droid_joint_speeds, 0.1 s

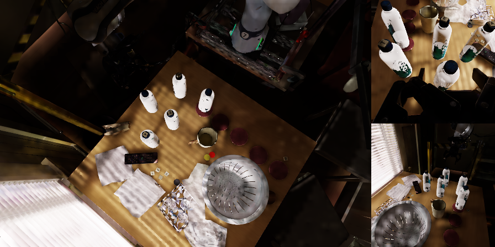R joints -23 32 -20 -101 47 97 34, 518 -242 238, 13 70 -71, 99 -14 5, 88. Camera 707 116 1009, -19 -14 -97, -56 83 -1

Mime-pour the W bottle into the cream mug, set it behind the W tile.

[-0.08, 0.38, 0.01, 0.18, 0.19, 0.06, -0.04, 0.00]
